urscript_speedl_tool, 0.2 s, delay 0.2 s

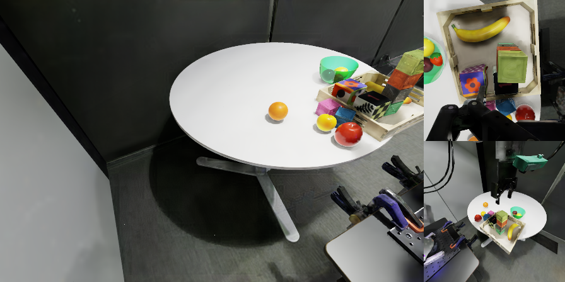R 614 219 628, 0 100 0, 28 0 -96, 88. Camera 529, -6 71 70, 100 8 0

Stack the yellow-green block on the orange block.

halt
